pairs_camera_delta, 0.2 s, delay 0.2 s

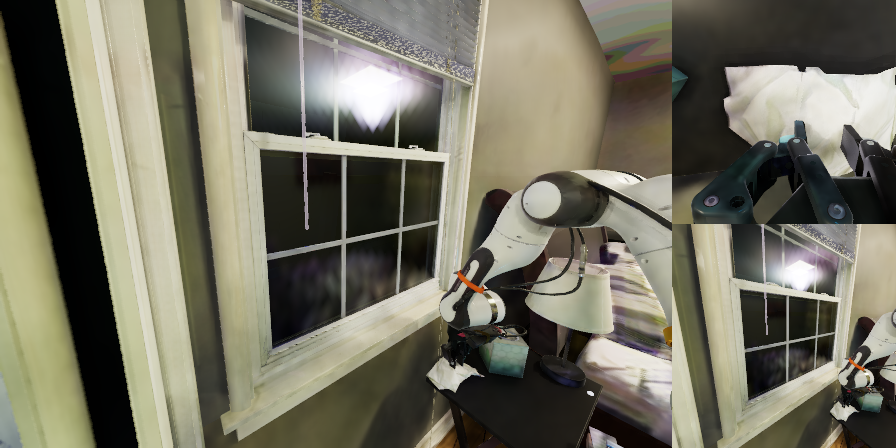R 428 499 834, 1 99 16, -91 8 -40, 35. Camera 706, 0 -98 -20

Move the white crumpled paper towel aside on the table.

position x=-6 y=+14 z=+16 rotation rx=+1.8 ry=-3.1 rz=+0.4 grip=-35
